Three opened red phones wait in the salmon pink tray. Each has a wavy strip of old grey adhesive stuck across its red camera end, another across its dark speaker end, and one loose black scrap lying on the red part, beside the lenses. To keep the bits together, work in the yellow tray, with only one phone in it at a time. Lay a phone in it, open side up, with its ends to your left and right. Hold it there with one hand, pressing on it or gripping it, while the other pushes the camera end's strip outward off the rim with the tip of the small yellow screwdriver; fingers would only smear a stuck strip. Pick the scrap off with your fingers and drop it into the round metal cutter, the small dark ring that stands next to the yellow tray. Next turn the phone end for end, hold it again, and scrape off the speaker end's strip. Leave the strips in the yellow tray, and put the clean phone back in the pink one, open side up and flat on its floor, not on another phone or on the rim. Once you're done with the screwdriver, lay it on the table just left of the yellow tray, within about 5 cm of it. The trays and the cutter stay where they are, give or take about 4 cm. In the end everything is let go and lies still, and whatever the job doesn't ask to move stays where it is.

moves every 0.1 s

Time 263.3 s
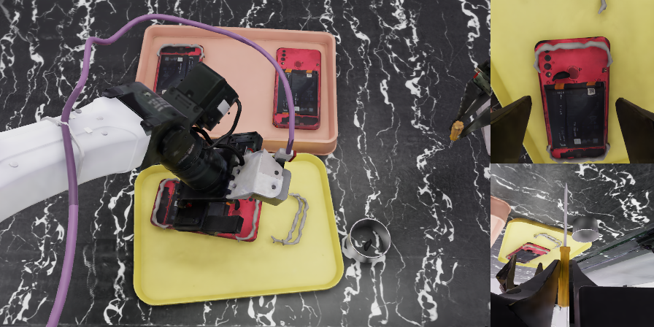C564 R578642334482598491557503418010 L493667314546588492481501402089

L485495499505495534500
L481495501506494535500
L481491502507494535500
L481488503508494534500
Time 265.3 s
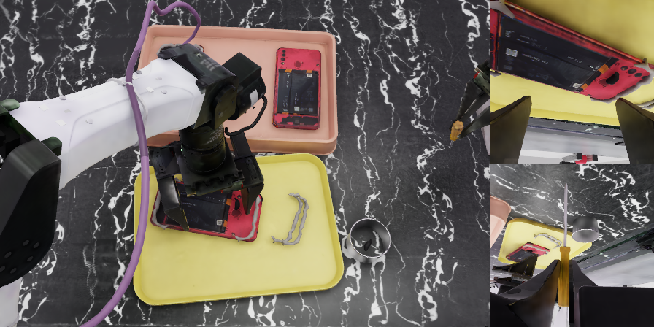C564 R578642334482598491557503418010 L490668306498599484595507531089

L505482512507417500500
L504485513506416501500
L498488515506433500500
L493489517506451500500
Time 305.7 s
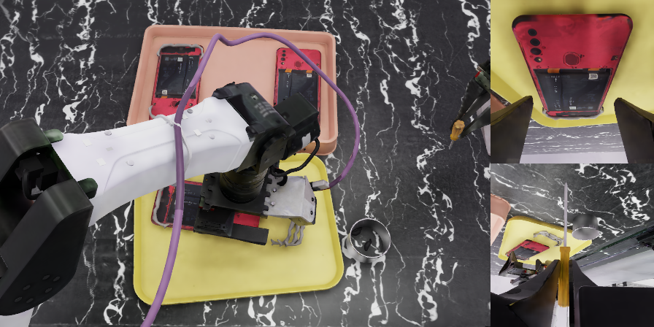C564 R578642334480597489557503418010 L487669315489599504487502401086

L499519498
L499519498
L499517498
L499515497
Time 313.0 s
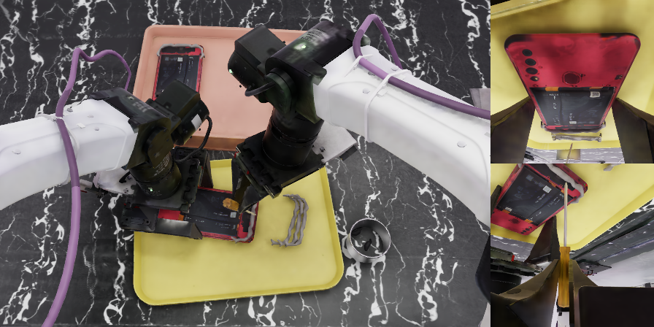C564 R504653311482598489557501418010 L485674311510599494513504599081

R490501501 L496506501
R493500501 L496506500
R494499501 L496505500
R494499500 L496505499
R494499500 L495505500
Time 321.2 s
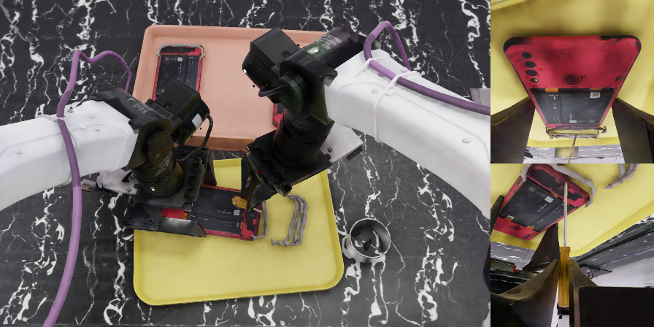C564 R507656313480598490556503418010 L487674312513599496513502599081

R501503496 L500503501
R501504496 L499503501
R501506496 L500503501
R502508496 L500503501
R503509495 L500503501
R504509495 L500503501
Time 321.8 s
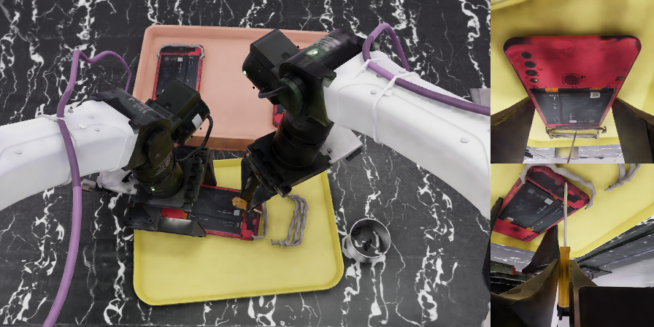C564 R507657313480598490556503417010 L487674312513599496513502599081

R504509495 L500503501
R506507496 L500503501
R509505496 L500503501
R515504495 L500502501
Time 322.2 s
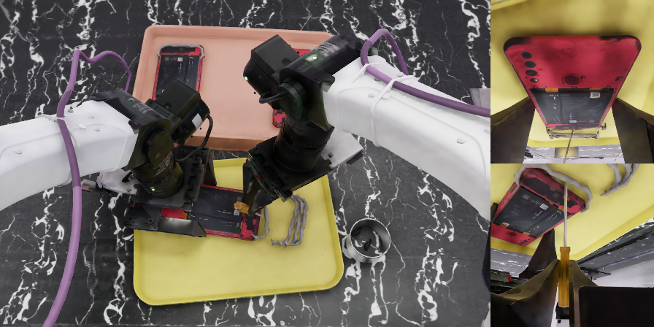C564 R508659312481598489556502417010 L487674312513599496513502599081

R519503495 L500501501
R524501494
R528500494
R531501493 L499498499500505502490
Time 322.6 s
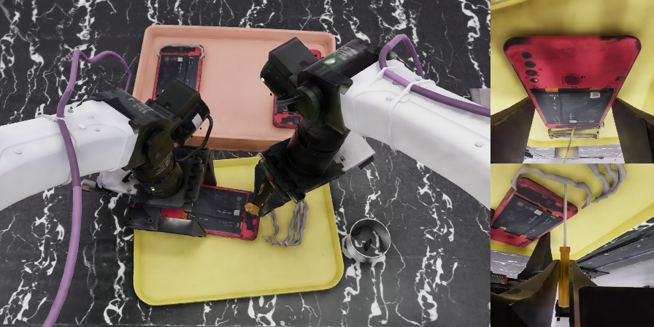C564 R512659311479597489555502416010 L487674312513599496513502599081

R531501493 L499495496500510505490
R525501493 L499496493500517505490
R518500493501498498490 L497496492500522505490
R514489494501497498490 L497497488500527504490
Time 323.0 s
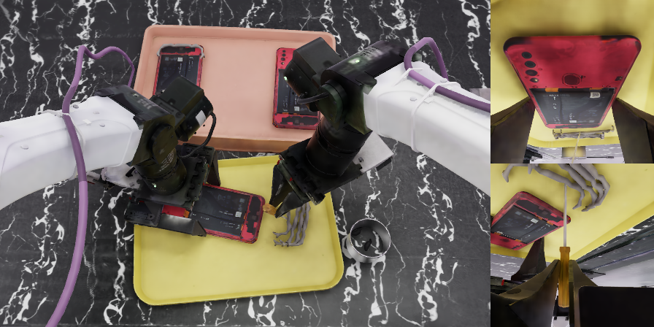C564 R517659311479597489554503416010 L488674312513599495521502598081

R514477494 L495497485500529504490
R527473500501498498490 L493498484500529504490
R536469507 L491499483500528505490
R542474510502498499490 L490499484499525505490
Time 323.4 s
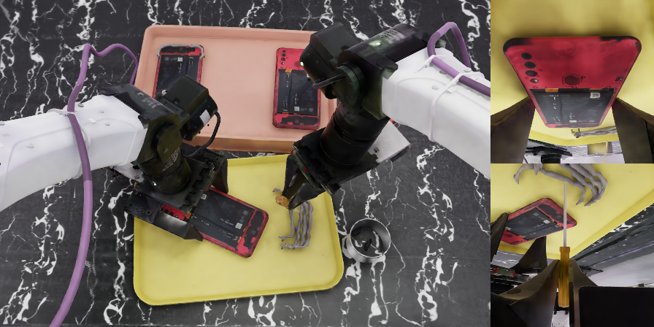C564 R523654313480597490553502416010 L488674309513599494543500590081

R546480509502497498490 L490501486499520506490
R545485507502495498490 L490502488499516506490
R547486508502495498490 L490503490500514506490
R535487504502495499490 L489504491500511507490
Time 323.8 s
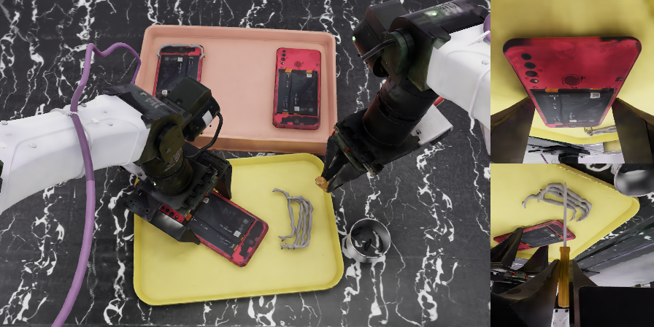C564 R536651318481598490552501415010 L488674308513599493553499585081

R537487506502495499490 L489504492500509507490
R538488506502494499490 L489504493500507507490
R543487508502494499490 L488504493499507507490
R535491506501495498490 L489504493499506507490
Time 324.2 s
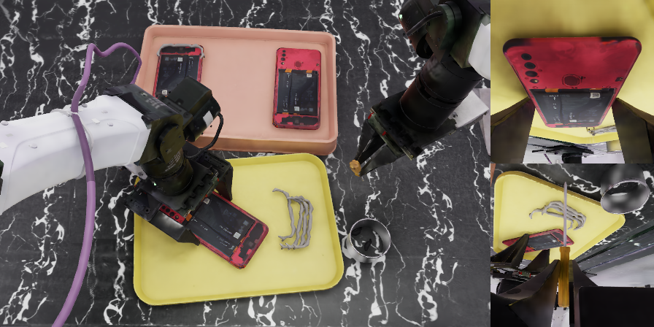C564 R547647323481598493552504415010 L488674307513599492555499584081

R536493505500495498490 L489504493499506507514
R537496505498495497490 L489504493500506507510
R542495508498495498490 L488504493500506507509
R536496506499496498490 L488504493500505507500
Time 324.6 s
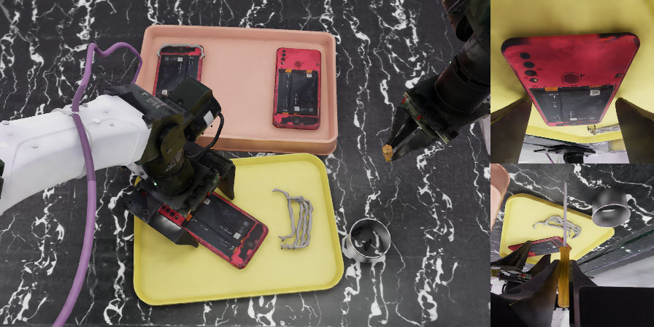C564 R558645328482598494552505415010 L488674307514599492556499583089

R537495505499495498490 L488499494499505507500
R536495504498495498490 L488494494499504507500
R538494507499495498490 L488491494499504507500
R534496505498496498490 L489490496500503507500
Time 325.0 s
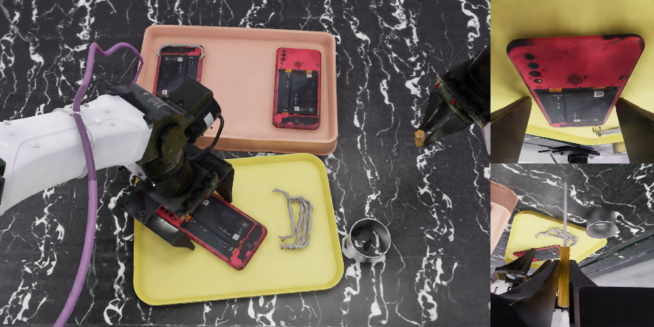C564 R566644332483598495553505415010 L487674306511599491557501582089

R531497501498496498490 L492484498503502507500
R524496499498495499490 L495479500505502507500
R521496499498495499490 L495477500505502508500
R514497497498496499490 L496475501509501512500
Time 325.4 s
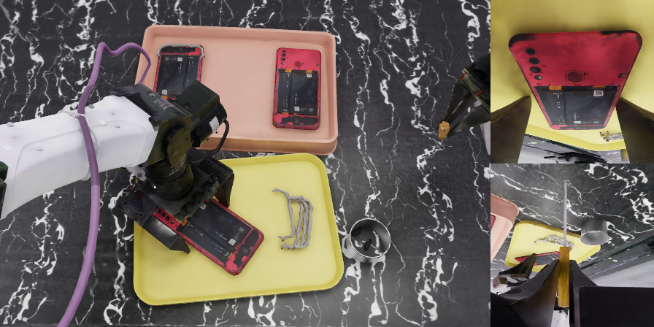C564 R574643334484599496554505416010 L486674304505599491559504580090

R510499495498496499490 L498474503514499516500
R505500493497497499490 L500473505518499519500
R504500493498497499490 L500472507521498520500
R503500494498498499490 L498472509522497521500
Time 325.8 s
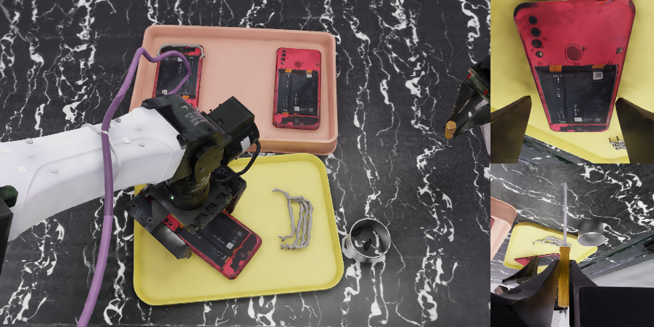C564 R576642334485599495555504416010 L487671302486599503562506578090

R503500495 L496474511523495522500
R502500495 L495476512523495522500
R502500496 L495477512523495523500
R501500498 L494476512523495521500
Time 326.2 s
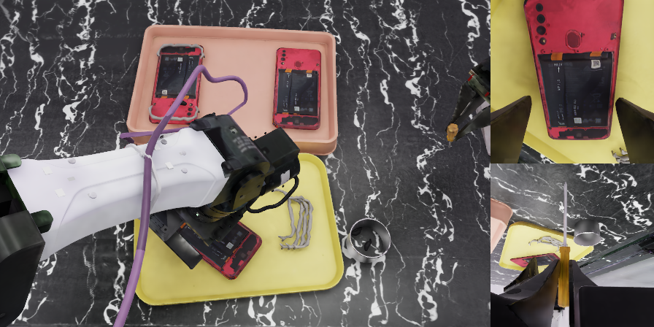C564 R577642333485599493556503417010 L488670301466592518561507579090

L494474512522496519500
L493475512518496513500
L492475512513496508500
L493477512510497503500
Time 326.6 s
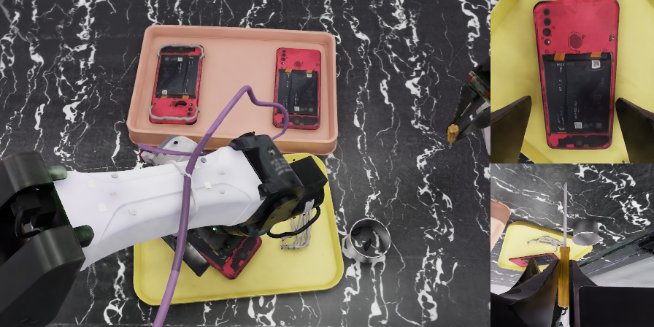C564 R577642333486599493556502417010 L488670301454584528560507580090

L496478511508498501500
L498479510507498500500
L499480510507498499500
L500481508506499499500
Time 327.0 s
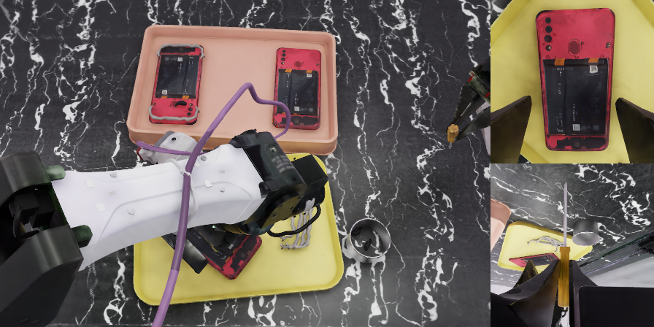C564 R577642333486599493556502417010 L487668303452582530559505581090

L500486506505499499500
L500489504503500498500
L501491502
L501493501
